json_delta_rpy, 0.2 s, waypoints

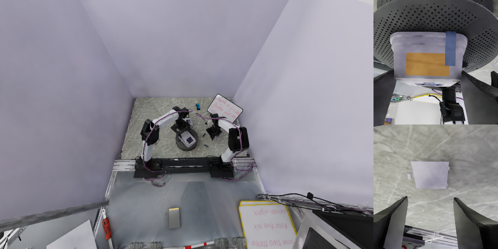R 250 -277 40, 1 1 -100, 59 -81 0, 59. L 242 9 120, -16 -13 -98, 67 -74 -1, 84. Camera -160 12 972, 50 -3 -87, 1 -100 3

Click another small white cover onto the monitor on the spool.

{"right": {"position": {"x": -1.0, "y": 0.3, "z": -4.6}, "rotation": {"roll": 0.7, "pitch": 0.1, "yaw": 0.0}, "grip": 0.63}, "left": {"position": {"x": 1.9, "y": 12.5, "z": -27.1}, "rotation": {"roll": 5.7, "pitch": 0.7, "yaw": 0.4}, "grip": 0.44}}
